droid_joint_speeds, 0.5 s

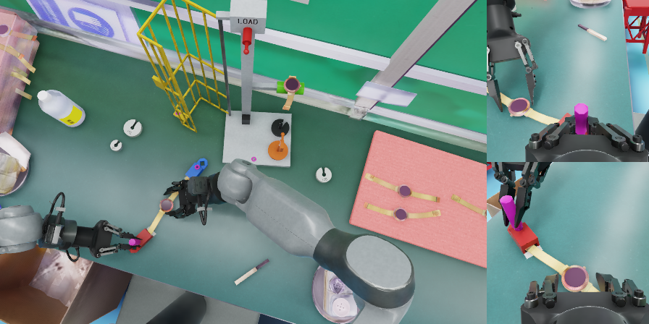R joints 10 62 -83 84 42 -2 -41, 344 106 16, -29 63 -72, 91 42 1, 56. L joints 9 -8 77 -119 -30 -1 18, 221 138 50, 12 -73 -68, -99 -16 -1, 17. Camera 295 -137 997, 23 7 -97, 28 -96 0

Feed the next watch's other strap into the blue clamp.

[-0.01, -0.15, 0.01, 0.21, 0.05, -0.14, 0.20, 1.00, 0.00, 0.00, 0.00, 0.00, 0.00, 0.00, 0.00, 1.00]
